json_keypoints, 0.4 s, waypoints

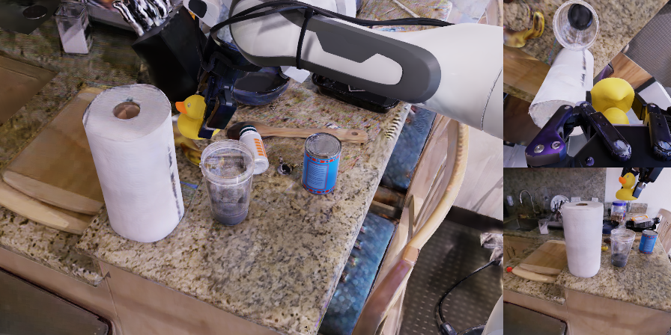R 504 257 318, 12 33 -93, -96 29 -2, 58. Camera -179 526 983, 61 -32 -73, -46 -89 0
{"arm": {"points": [488.8, 217.2, 430.2, 541.0, 246.1, 319.0, 466.1, 268.4, 317.1]}}

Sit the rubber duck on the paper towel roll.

{"arm": {"points": [601.1, 294.7, 462.1, 630.4, 329.1, 349.3, 594.2, 339.3, 349.3]}}
